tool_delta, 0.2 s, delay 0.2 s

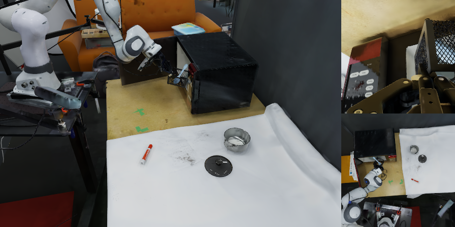R 15 745 1300, 64 75 -17, 25 0 97, 3. Camera 899, 0 62 79, 100 0 0

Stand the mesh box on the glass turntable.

R502503495498501499497
